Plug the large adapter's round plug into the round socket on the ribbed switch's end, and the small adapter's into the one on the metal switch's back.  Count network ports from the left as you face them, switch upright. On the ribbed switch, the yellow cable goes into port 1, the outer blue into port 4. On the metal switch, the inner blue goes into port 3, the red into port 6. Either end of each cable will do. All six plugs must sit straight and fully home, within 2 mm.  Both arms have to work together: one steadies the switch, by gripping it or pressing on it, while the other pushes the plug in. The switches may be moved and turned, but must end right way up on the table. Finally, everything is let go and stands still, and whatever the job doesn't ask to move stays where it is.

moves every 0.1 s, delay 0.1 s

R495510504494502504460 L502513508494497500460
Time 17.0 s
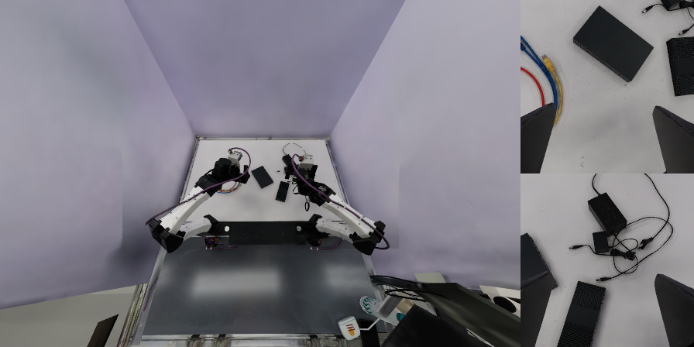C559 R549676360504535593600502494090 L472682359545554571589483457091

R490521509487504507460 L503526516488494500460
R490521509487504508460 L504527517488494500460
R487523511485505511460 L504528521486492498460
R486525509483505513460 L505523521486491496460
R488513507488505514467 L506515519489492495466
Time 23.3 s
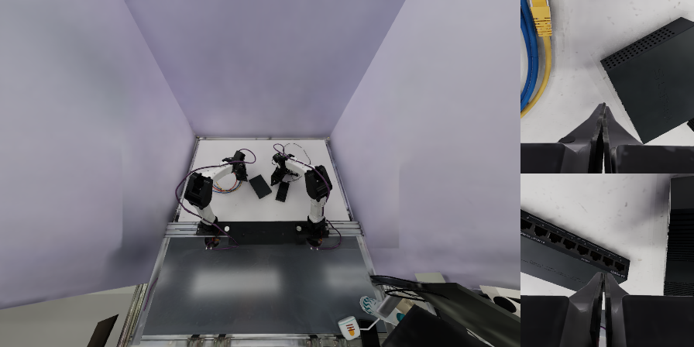C559 R517731362473596497582521447000 L473728372527593526594469512000

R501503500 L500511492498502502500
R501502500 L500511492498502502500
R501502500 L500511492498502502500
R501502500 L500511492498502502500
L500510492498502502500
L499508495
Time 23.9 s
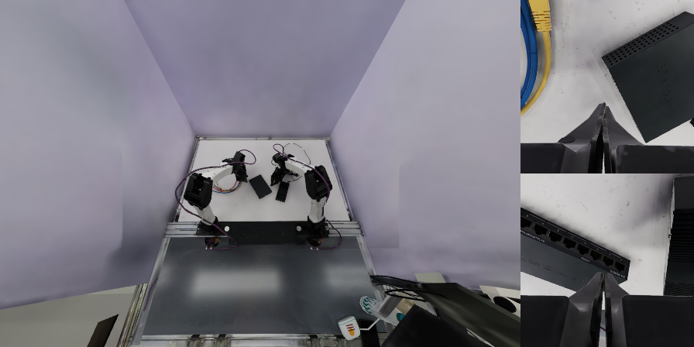C559 R516731362473596497583522448000 L473729370527593526595470512000

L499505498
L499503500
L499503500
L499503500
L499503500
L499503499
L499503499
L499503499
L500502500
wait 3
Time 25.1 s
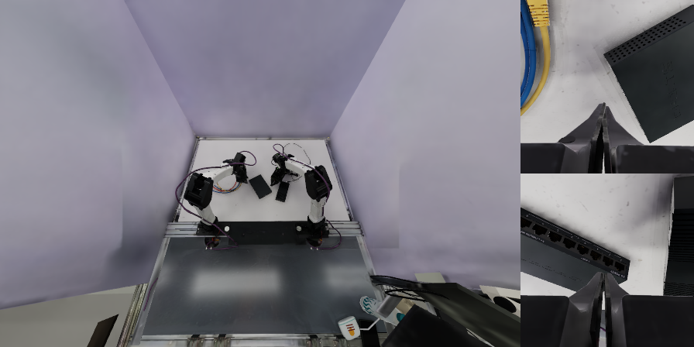C559 R516731362473596497583522448000 L473730369526593524595470511000

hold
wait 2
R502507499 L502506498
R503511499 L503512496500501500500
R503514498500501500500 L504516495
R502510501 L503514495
